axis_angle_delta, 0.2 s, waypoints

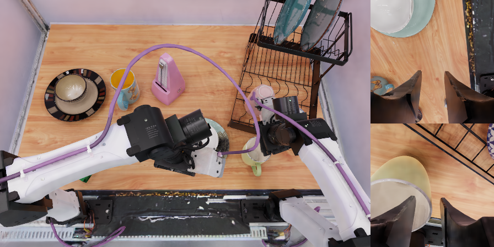R 187 -287 92, 30 3 -95, 30 -95 6, 31. L 127 10 199, 2 -26 -97, -96 25 -9, 30. Camera -28 -12 819, 37 -2 -93, -1 -100 2

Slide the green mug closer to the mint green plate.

right position: 0.1 0.0 0.2; rotation: 0.46 -0.89 -0.01 0.7; gripper: 3.0
left rotation: -0.57 0.81 0.16 0.1; gripper: 3.0
